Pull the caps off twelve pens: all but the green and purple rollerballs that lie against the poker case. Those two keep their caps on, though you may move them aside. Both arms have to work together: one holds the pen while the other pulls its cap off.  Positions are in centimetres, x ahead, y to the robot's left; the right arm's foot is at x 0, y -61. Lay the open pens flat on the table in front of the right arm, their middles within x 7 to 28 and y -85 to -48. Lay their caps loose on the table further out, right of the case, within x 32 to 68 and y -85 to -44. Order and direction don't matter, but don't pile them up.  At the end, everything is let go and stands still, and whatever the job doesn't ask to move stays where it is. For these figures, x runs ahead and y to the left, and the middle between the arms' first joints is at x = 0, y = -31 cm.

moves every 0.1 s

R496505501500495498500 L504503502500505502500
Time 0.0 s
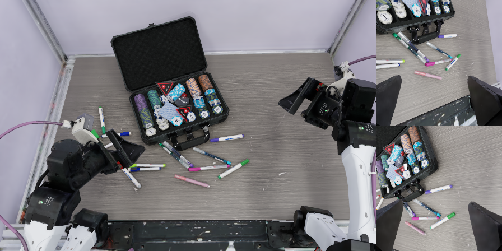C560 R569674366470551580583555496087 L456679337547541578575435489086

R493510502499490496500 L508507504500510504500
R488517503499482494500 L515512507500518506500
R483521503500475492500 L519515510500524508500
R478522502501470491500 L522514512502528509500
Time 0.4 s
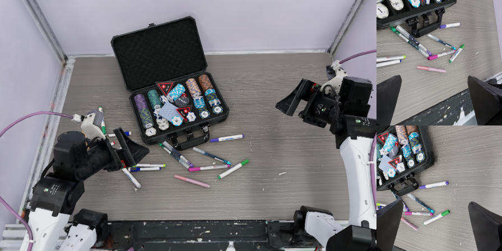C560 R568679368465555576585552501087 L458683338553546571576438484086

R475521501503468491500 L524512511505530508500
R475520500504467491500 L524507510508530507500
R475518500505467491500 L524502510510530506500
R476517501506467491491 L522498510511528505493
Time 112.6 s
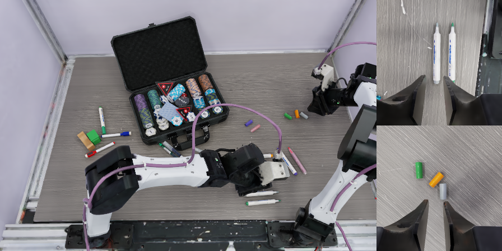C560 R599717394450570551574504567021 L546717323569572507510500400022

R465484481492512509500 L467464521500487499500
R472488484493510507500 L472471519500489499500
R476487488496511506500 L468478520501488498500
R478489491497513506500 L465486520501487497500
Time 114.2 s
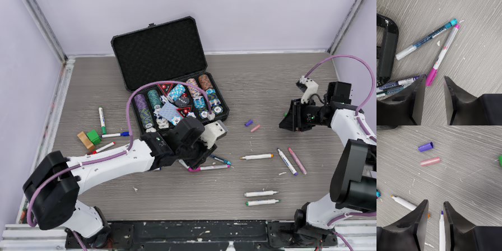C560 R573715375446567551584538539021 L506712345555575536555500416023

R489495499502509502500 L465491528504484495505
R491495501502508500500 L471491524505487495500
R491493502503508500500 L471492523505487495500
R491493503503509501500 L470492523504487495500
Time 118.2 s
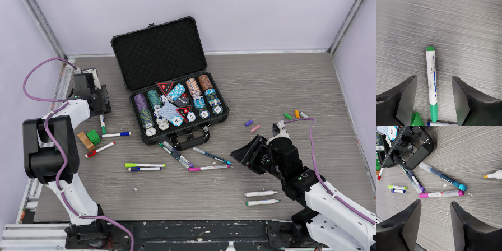C560 R533716348451553570568573492040 L410727401485576563597501522045

R498488511508508503500 L493508511509497501500
R498488511507508503500 L494512507507497501500
R499488511507508503500 L494510506506497501500
R500487511507508503500 L494505507507497501500
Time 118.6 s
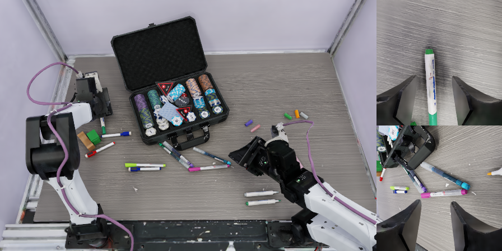C560 R531716347452552571567574491040 L410732402485575564597500523045

R500487511508507502500 L494502508507497502500
R500488511508507502500 L494502507506498502500
R499488511507507502500 L494503506506498501500
R500488511507507503500 L495504505505498501500
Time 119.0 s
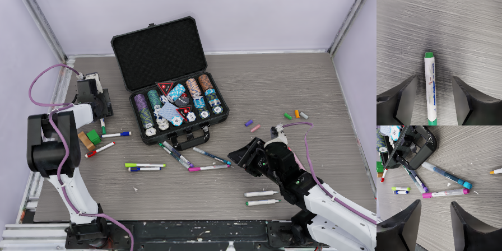C560 R530716346453551572566574490040 L410734403484574565597500523045

R500488512507507502500 L495502504505498501500
R501488512507507502500 L495499505505498501500
R501488512507506502500 L495497505506498501500
R502488512507506502500 L495496505506498501500
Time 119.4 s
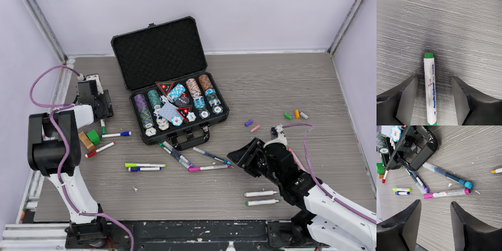C560 R530716346453551572566575490040 L410735403484574565597500523045

R502488512507505502500 L495496504505498501500
R502490510506505501500 L495496504505498501500
R501492507505503501500 L495496503504498501500
R501495504503502500500 L496496503503498501500
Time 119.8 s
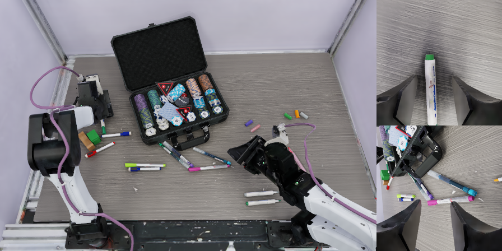C560 R530713349455547576564576491040 L410735404483572567597500524045

R501498502 L497496502
L498496502
L499497501
L500497500
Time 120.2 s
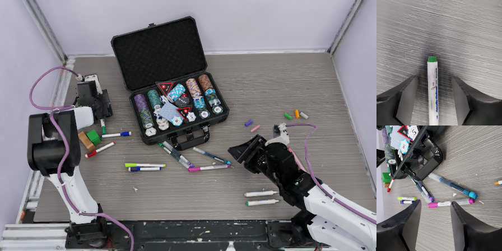C560 R531713350457545578564576491040 L409735404482571568597501525045

L500498500
L501498500
L501498500
L501498500
L501498500
L500498500
L501498500
L501498500
L500498500
L500501500
L500504500
L500503500501500500460
L500503500501500500460
L500503500501500500467
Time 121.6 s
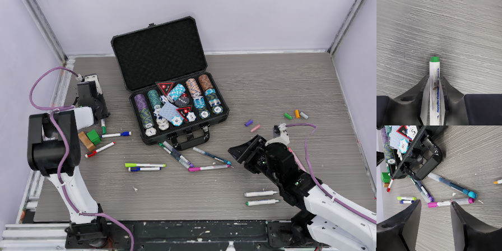C560 R531713350457546578564576491040 L409735404482571568597501526012

L500503500500501500489
L501503500500501500489
L501503500500501500489
L501488500
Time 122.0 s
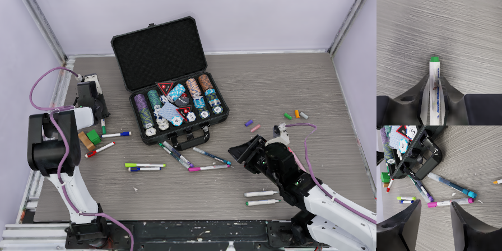C560 R531713350457546578564576491040 L409735404482570569597500526012

L501474499
L502459499
L502446500
L502440503
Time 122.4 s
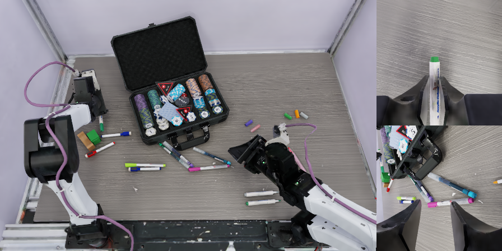C560 R531713350457546578564576491040 L409728403482571568597500526012

L503456501
L511464495497502498490
L519469489496504496490
L525464488496505495490
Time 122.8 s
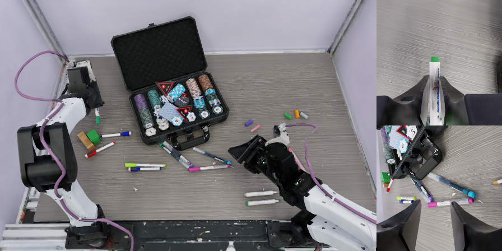C560 R531713350457546578564576491040 L409715403482570569597500526012

L523465492499504496490
L532470492501506494490
L540481488500507492490
L548488484499509490490
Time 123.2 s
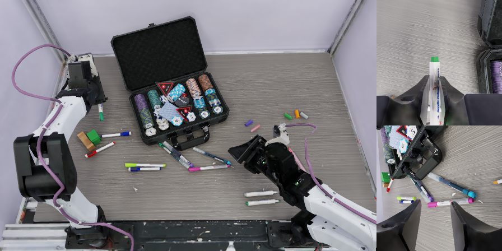C560 R531713350457546578564576491040 L417706401487568572598496521012

L541493486498508492490
L541499483497508491490
L542504482497508491490
L549507478497509490490
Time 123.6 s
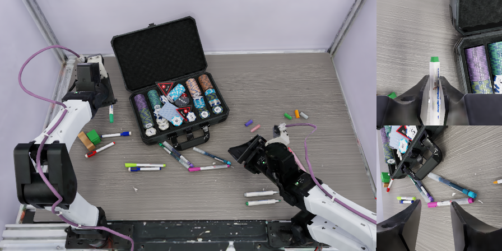C560 R531713350457546578564576491040 L428705398497569573598489515012

L542504482498508492490
L542500485499508491490
L542499487500507491490
L548500484500508490490
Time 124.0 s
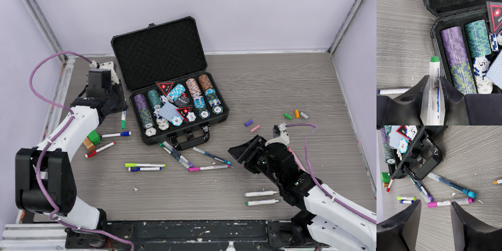C560 R531713350457546578564576491040 L437706393505570572598484509012

L542499487500508491490
L542497489501508491490
L542496490501507490490
L548498486501508489490
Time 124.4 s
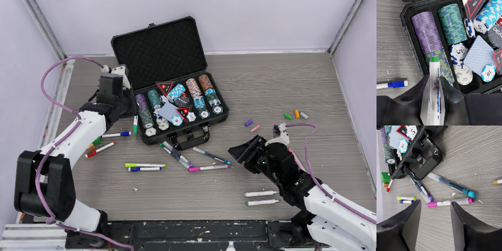C560 R531713350457546578564576491040 L449707389514569571597477503012

L542497488500508491490
L542496488501508490490
L542495489501507490490
L548496486500508489490
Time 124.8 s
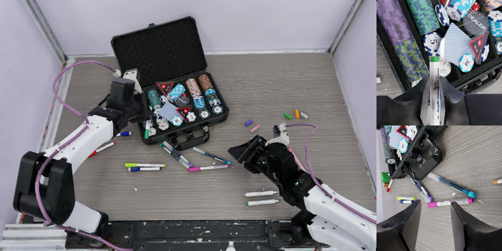C560 R531713349457546578564576491040 L462708384525568569595469495012

L542496488500508491490
L542496488500508491490
L542498488500507490490
L548499484499508490490
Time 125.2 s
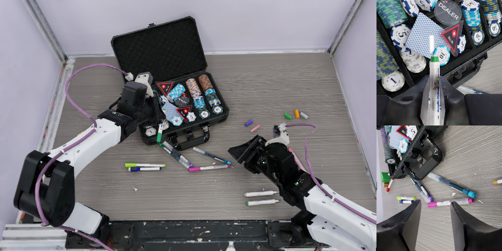C560 R531713349457546578564576491040 L474707381535566567592462489012

L541499487499508491490
L542499487498508491490
L542502488498507491490
L548505485497508491490
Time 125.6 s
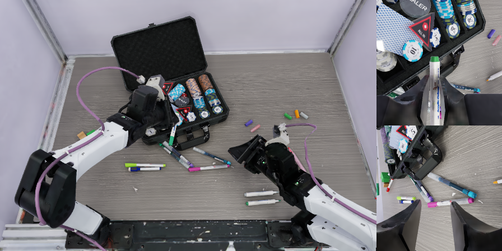C560 R531713349457546578564576491040 L483706378543563565588456484012

L542506486497508492490
L541506486496508492490
L542504486496508492490
L549504484496509491490
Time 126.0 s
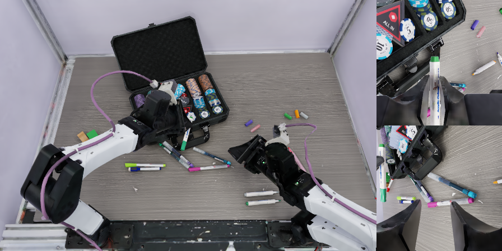C560 R531713349457546578564576491040 L496708373552561560584450479012

L543503486497508492490
R495500497500502502511 L544501488497508491490
R489500494500504504511 L545498490498508490490
R486500493500505505508 L549499489498508490490
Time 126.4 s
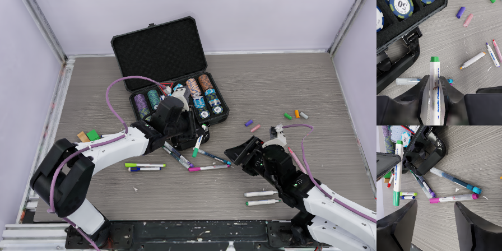C560 R527712347453545576564577493050 L506711368559560554579444475012

R482500491501512509510 L542508491499507491490
R479502490501518512510 L531514497500505493490
R475504488502521513511 L519509502501503494490
R479503493502524514505 L512507501501502496490
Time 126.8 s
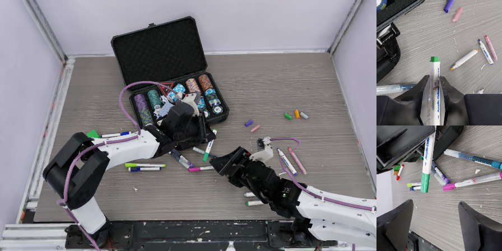C560 R516714338452543577559580492062 L514715366564557551576440473012

R493498505503524513500 L508503499500503497490
R495493513504523514500 L508501498500503498490
R494487517506521515500 L507503498499503499490
R492491515505518512500 L506504497
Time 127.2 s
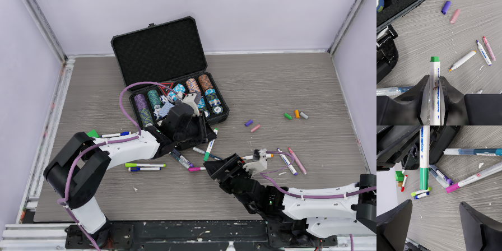C560 R513716338460539583553584485063 L514714367565556552574439472012

R491490516504513510500 L505504498
R495486520504511510500 L504501499
R496486521504509509500 L503498500
R499491520503507506500 L503496501
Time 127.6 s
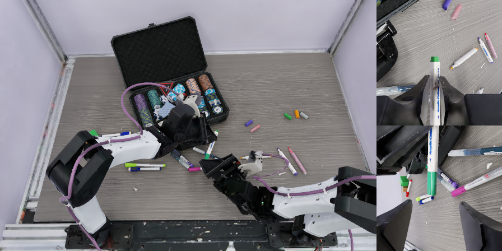C560 R509717340463536585548586484063 L515716366566557550574439472012

R500493517502507504500 L502496502
R499493516502505504500 L502496502
R497495514501504503500 L501496502
R498498515501504502500 L501497502
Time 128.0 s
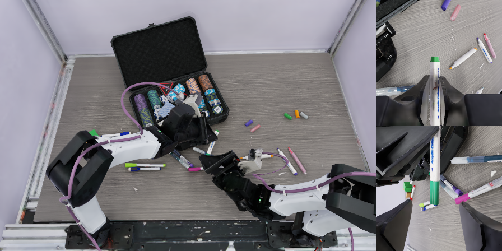C560 R509717343465535587545588483063 L515716366566557550574439472012

R499498512501503501500 L501498501
R499496509
R499496507
R500496506
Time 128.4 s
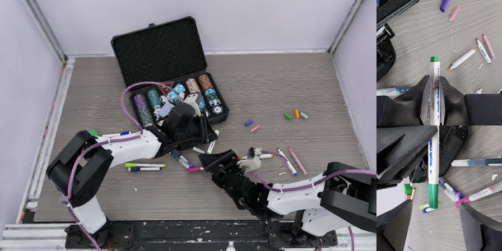C560 R509717344466534587545588483063 L515715366566556550574439471012

R500497506
R500497506
R500498505
R501499503
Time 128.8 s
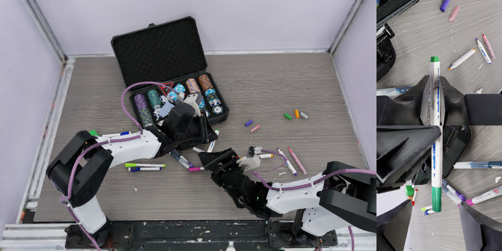C560 R508716345466534588544588483063 L515715366566556550574439471012

hold
hold
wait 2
R501501500500500500462
R502502500500500500462
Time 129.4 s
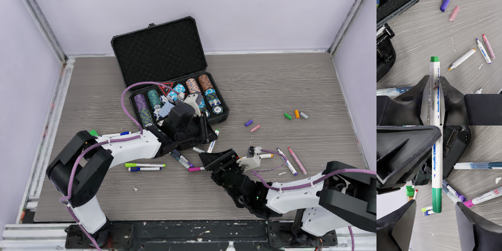C560 R508716346466533588544588483040 L515715366566556550574439471012

R502502500500500500460
R502503499500500500472
R502504499500500499478
R501501498500500501490
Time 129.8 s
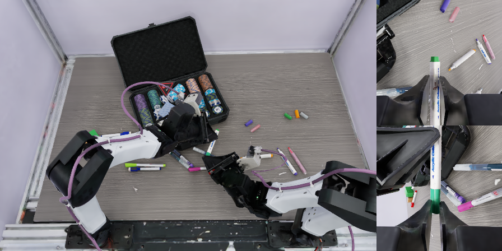C560 R508716346467534588544588483011 L515715366566556550574439471012

R501501498500500500490
R501501498500500500490
R498502496499498501490 L500497504502499499490
R496502494498496501490 L500493508503497498490
R493503490498495501490 L500490513505496497490
R489504485497493501490 L500486516506495497490
R485504477496491502490 L500483520508494496490
R481505469496490502490 L500480523509493495490
R477505463495489502490 L500477525510493495490
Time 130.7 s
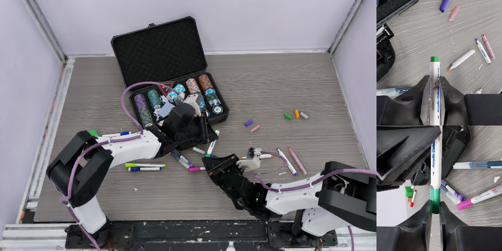C560 R507716343465533588545588484011 L516715367566555552574439471012

R474506457494487503490 L500475528512492494490
R482506466494492502490 L501477524510494494490
R488505475495496501490 L498482520507494496490
R506503482496499499490 L502489512506500500490
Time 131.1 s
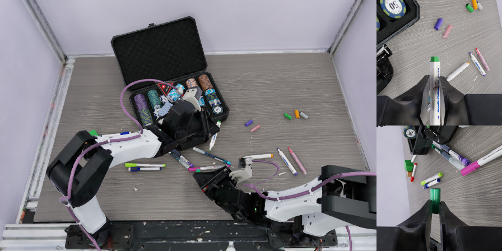C560 R500718332454536581544588486011 L517710371566548558572438469012

R523502488 L508494506505505503490
R540501496498501496490 L514500500505511506490
R551506501498501493490 L519508493504515510490
R547512503497500490490 L516513488503516511490
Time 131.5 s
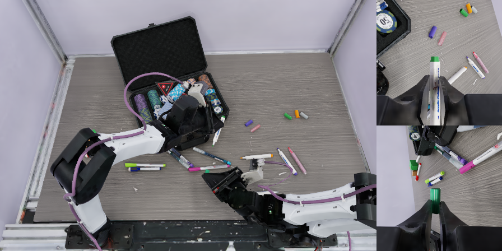C560 R509713331454534582540590485011 L521708373568547556572442461012

R545518507496498486490 L517515483502518512490
R544523508495495482490 L516515482503518512490
R545525510494493480490 L517515484503518512490
R543526510493491478490 L517515483504519512490
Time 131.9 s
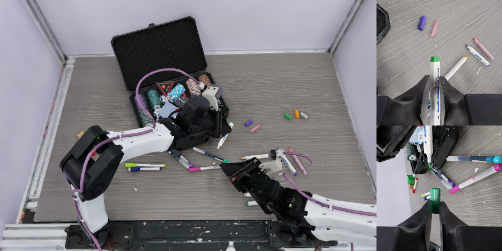C560 R523711339459536584544588484011 L528710370572551548570450449012

R539529508492489477490 L517515482504519512490
R537531507491487476490 L516515483504519512490
R534526507491486478490 L514514484504518511490
R530518508492485481490 L512514485503517510490
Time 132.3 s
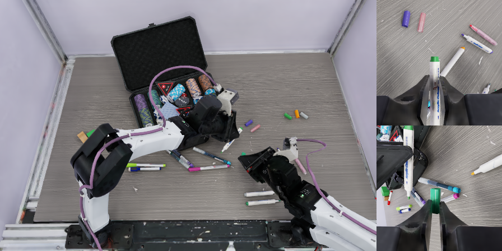C560 R539718347469548582560577478011 L534712366574555539565458436012

R525509510493484484490 L510514485503516510490
R512503505495484489490 L506512488502512508490
R512502507496484490490 L506512488502512508490
R514502509497485490490 L507511488502512508490
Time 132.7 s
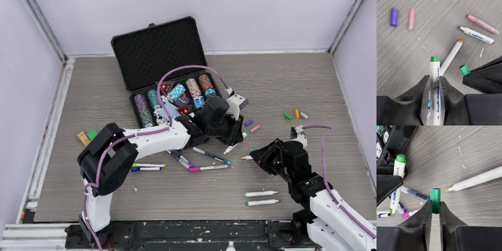C560 R548720352471556578571567478011 L538714363574558533560464428012

R523500517497487489490 L510511488503513508490
R516498514498489491490 L507510489502511506490
R515497514499488491490 L506512487502512507490
R517497515500487491490 L506512488503512507490
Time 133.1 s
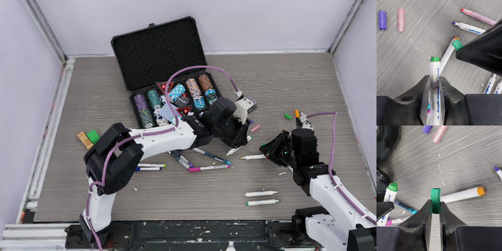C560 R556722357475562574578558478011 L541715361574560529555469423012

R525496521500489489490 L510511488504514507490
R520495517500491492490 L507510489502512506490
R517496516500489491490 L507510488502512506490
R519496517500489491490 L507511488503512507490
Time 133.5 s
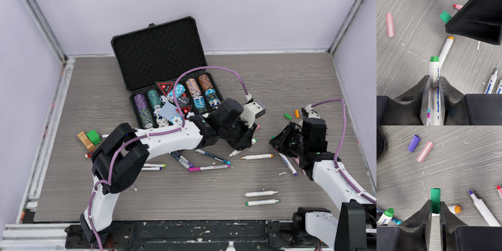C560 R566722364478566572586548482011 L545716359575562524548475416012

R527497523500490490490 L510511487504513507490
R521497517500492492490 L507511488503511506490
R519498516500491492490 L506511488503512506490
R521497518500490491490 L506511489503512507490
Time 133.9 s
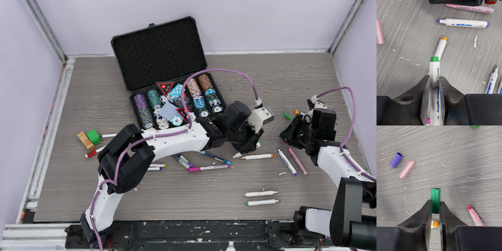C560 R575723370483568571591539484011 L549718357574564521541481411012

R528497524500491490490 L509511489504513507490
R522497518500493493490 L507510489503511506490
R520497517500492492490 L505512486503512506490
R521498518500491492490 L505512487503512506490
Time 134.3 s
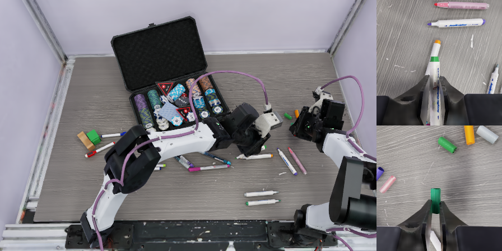C560 R585723377488570571595529488011 L552719355574566517534487407012

R528498524500492490490 L508511488504514506490
R522498518500493493490 L506510489503511505490
R521498518500493492490 L506511488503512506490
R523498519500492491490 L506513488503512506490
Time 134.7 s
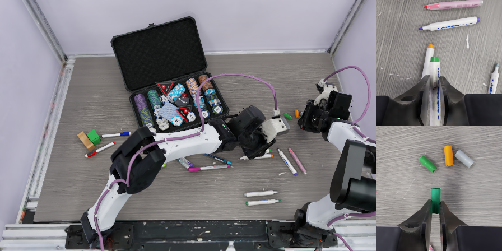C560 R593724384491570570598520492011 L556720353573567514526492404012

R531498525500493489490 L509513488504513506490
R524498518500494492490 L505513489503511505490
R524501518500494492490 L503517488502511505490
R524503518500494491490 L503519489502511505490
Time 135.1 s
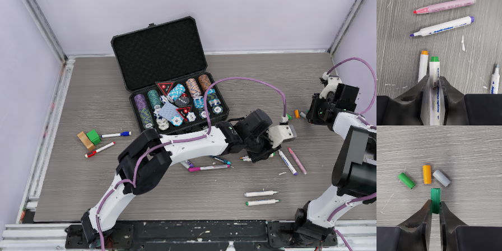C560 R601724390495570571599511496011 L559722351572568511519497402012

R528505522500495490490 L505521491503510505490
R522503516500496493490 L504518491502509504490
R516505513501496494490 L501518492501507503490
R511507511502497495490 L499517495500505502490
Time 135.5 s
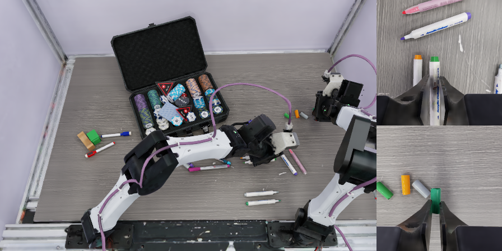C560 R608728394498572569600503499011 L561727349571570509512500401012

R510509511502497496490 L498517497500504502490
R509510511502498497490 L499518497499504501490
R507504509502498498490 L498517497499504501490
R505502509503499499490 L498516497499503501490
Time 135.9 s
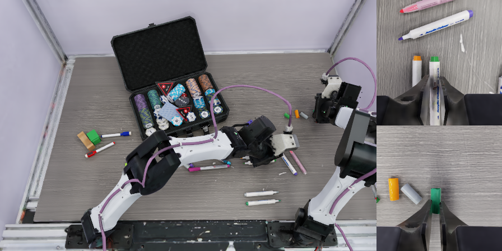C560 R610733395499572569600500501011 L562730349571570509511501401012

R503501508503499499490 L497515497499503501490
R502502507 L497516496499503501490
R501505505 L496518496499503502490
R500507503 L495520495498503502490
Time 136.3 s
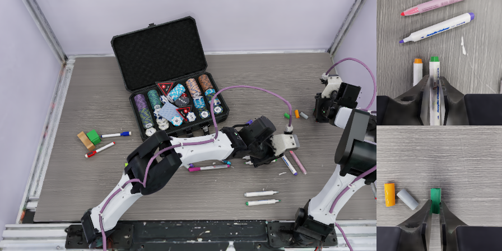C560 R611733397500571570600499501011 L562730349572569509511502401012

R499507501 L494520495498503502490
R498506500 L494518495498503502490
R498504499 L494516495498503502490
R497504498 L494514495498503502490
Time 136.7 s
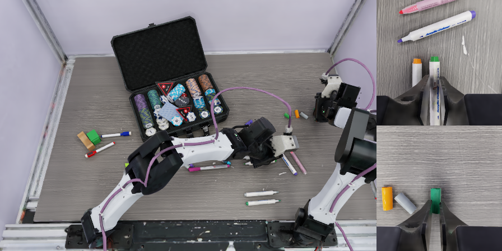C560 R612734398501570571600498501011 L562731349572569509511502401012

R497505497 L494514495498503502490
R497505497 L494514495498503502490
R497505497 L494513496498502502490
R497504497 L496508497
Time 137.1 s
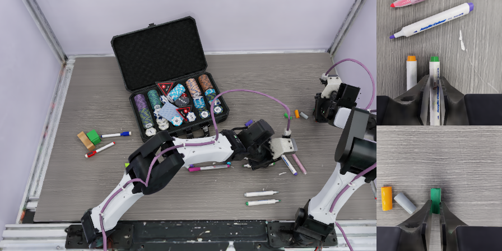C560 R612735398501570571600498501011 L561735348571570506509500400012

R497502497 L498503499
R498501498
R498500499
hold
